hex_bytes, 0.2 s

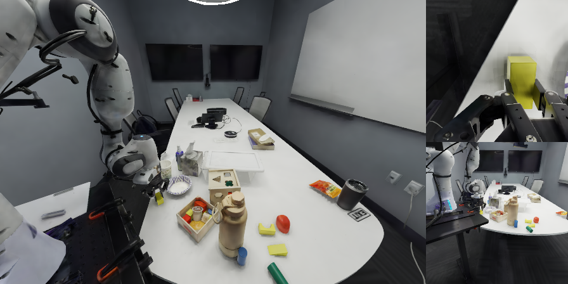R -287 567 490, 0 100 0, 79 0 61, 29. Camera 597, 0 45 89, 100 1 0

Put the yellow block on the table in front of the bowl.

8018038097FD80480D819
